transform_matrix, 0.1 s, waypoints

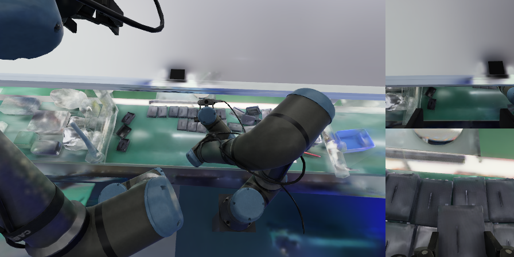R 474 -117 57, 50 -9 -86, 3 -99 12, 54. L 264 177 741, 50 1 -87, -1 -100 -2, 88. Camera -135 -45 1023, 49 1 -87, 4 -100 1
right matrix: 0.865 0.029 0.500 0.474 0.086 -0.992 -0.090 -0.117 0.494 0.121 -0.861 0.057; gripper: 0.054
left matrix: 0.868 -0.012 0.496 0.264 -0.019 -1.000 0.009 0.177 0.496 -0.017 -0.868 0.741; gripper: 0.088

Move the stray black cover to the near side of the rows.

right matrix: 0.865 0.029 0.501 0.443 0.085 -0.992 -0.090 -0.088 0.495 0.120 -0.861 0.057; gripper: 0.044
